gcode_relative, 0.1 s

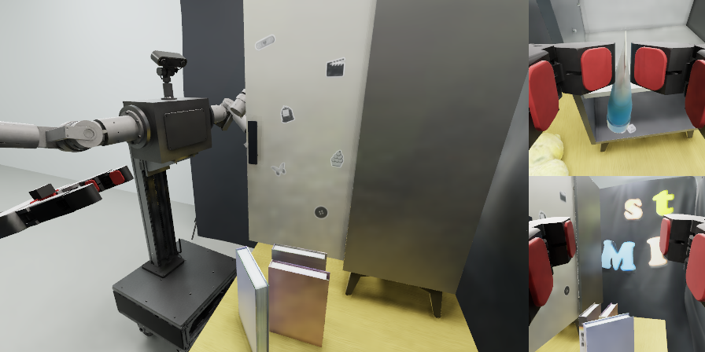R 429 -522 488, 86 39 34, 41 -91 -1, 106. L 782 203 481, 92 3 -38, 1 -100 -7, 2. Base. Head 0 34. Camera 1004 -836 707, -45 83 -34, 88 48 0

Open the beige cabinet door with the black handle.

T2 G91 G1 X2.8 Y-2.3 Z0.2 A0.0 B0.1 C0.9 S0.0
